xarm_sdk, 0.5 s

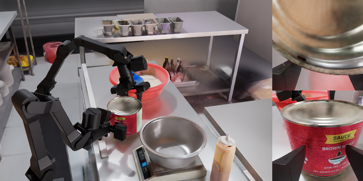R 300 -77 104, 67 70 -25, 72 -69 -1, 55. L 418 44 108, 19 -25 -95, -72 61 -31, 56. Camera 142 -1009 802, 23 84 -50, 96 -26 0
right.set_servo_cartesian([300.1, -77.1, 104.4, -178.0, -75.2, 44.3])
right.set_gripper_position(544)
left.set_servo_cartesian([418.4, 44.4, 108.2, -161.7, -3.7, -131.5])
left.set_gripper_position(552)

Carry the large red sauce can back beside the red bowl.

right.set_servo_cartesian([299.7, -68.5, 116.6, -180.8, -77.3, 47.7])
right.set_gripper_position(538)
left.set_servo_cartesian([405.1, 39.8, 113.5, -161.3, -5.1, -132.2])
left.set_gripper_position(540)
